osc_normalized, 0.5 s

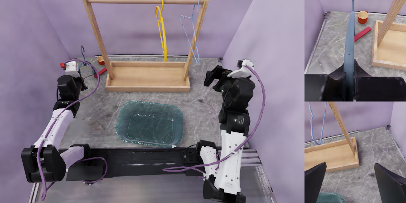R 253 -331 393, 99 -10 -11, -13 -97 -22, 87. L 371 329 239, 96 11 -24, 12 -99 1, 6. Camera -195 -33 940, 51 -2 -86, -3 -100 1

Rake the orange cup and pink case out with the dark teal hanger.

[0.000, 0.000, 0.000, 0.000, 0.000, 0.000, -1.00, -0.062, -0.037, 0.004, 0.009, -0.026, -0.024, 1.00]
